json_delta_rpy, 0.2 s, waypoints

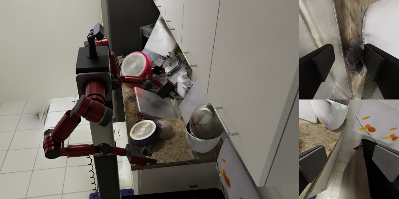R 285 -432 282, 92 1 -40, 14 -95 29, 77. L 601 381 143, 76 -8 -64, 64 -7 77, 46. Camera 109 -1553 1459, 12 82 -56, 99 -14 0

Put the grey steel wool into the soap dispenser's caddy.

{"left": {"position": {"x": -5.0, "y": 0.3, "z": -0.5}, "rotation": {"roll": 0.0, "pitch": 0.1, "yaw": 0.0}, "grip": 0.58}}
